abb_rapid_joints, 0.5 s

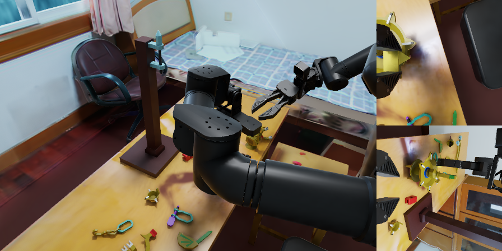R joints -41 -97 81 -108 -54 -34 32, 397 -265 161, 44 82 -37, 90 -39 19, 35. L joints -95 17 -99 -78 -4 -43 -83, 417 9 129, 1 0 -100, 26 96 1, 35. Camera 149 592 760, 43 -66 -61, -84 -55 0
T_ROB_R: MoveAbsJ [-40.8,-97.1,80.7,-108.1,-53.7,-34.1,31.9], vmax, fine, tool0;
T_ROB_R: g_MoveTo 35.3;
T_ROB_L: MoveAbsJ [-94.7,16.9,-98.6,-78.1,-4.1,-42.6,-82.9], vmax, fine, tool0;
T_ROB_L: g_MoveTo 34.7;

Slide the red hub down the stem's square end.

T_ROB_R: g_MoveTo 35.1;
T_ROB_L: MoveAbsJ [-94.7,14.5,-98.6,-75.4,-4.3,-46.1,-82.6], vmax, fine, tool0;
T_ROB_L: g_MoveTo 31.3;
